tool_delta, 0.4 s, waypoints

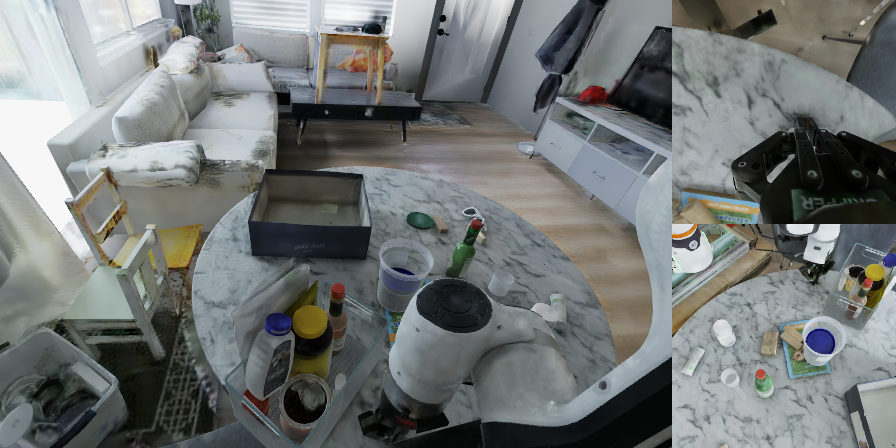R 137 594 212, 0 100 0, -96 0 -27, 10. Camera 607, 5 61 79, 100 -8 0

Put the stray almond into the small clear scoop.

R428381457500500500490
